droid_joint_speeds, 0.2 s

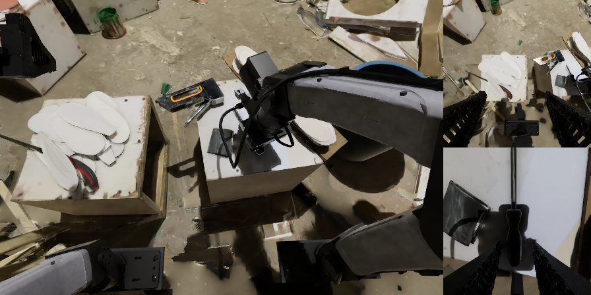R joints 25 98 58 -43 0 0, 282 -102 24, 11 4 -99, 40 -92 0, 49. L joints 13 76 98 -84 7 10, 274 274 307, 47 -1 -88, 1 -100 1, 94. Camera 43 7 545, 39 -3 -92, -4 -100 2

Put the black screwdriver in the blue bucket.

[0.00, 0.01, 0.00, 0.00, 0.00, 0.03, 0.53, 0.00, 0.00, 0.00, 0.00, 0.00, 0.00, 0.00]
